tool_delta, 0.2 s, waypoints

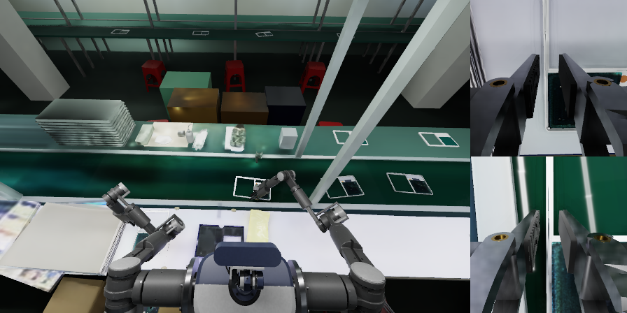R 129 1249 653, -45 89 7, 14 0 99, 19. L -598 1188 432, 1 100 1, 100 -1 -2, 19. Camera 1263, 1 77 63, 100 -1 0

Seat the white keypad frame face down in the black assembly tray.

R498500504501499501502 L498500504500501500502
